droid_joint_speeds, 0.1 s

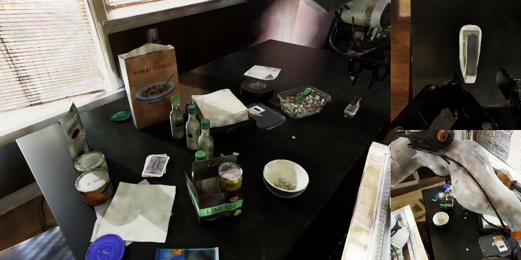R joints -3 65 -71 -116 73 117 -16, 208 -533 124, 0 1 -100, 100 -8 0, 50. Camera 198 498 541, 51 -63 -59, -79 -61 -4

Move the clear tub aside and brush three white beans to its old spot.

[0.00, 0.03, 0.04, -0.01, 0.05, 0.04, 0.00, 0.43]
